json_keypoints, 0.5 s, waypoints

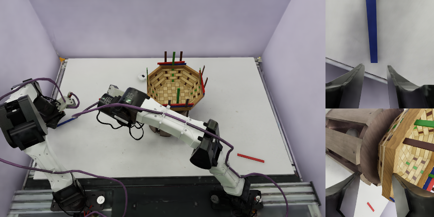R 293 35 237, 74 -14 -65, 54 -45 71, 43. L 337 479 33, 10 -20 -98, -86 -50 2, 31. Camera -169 -10 927, 55 -1 -84, -1 -100 1
{"right": {"points": [204.1, 52.2, 315.2, 276.0, 49.6, 214.1, 310.5, 21.3, 259.3]}, "left": {"points": [325.4, 502.6, 150.1, 314.8, 466.2, 33.4, 359.1, 491.9, 32.6]}}

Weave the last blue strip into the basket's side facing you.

{"right": {"points": [204.8, 53.8, 316.8, 277.9, 54.1, 216.5, 312.1, 25.0, 261.5]}, "left": {"points": [325.3, 502.6, 150.0, 314.5, 466.0, 33.3, 359.0, 491.9, 32.5]}}
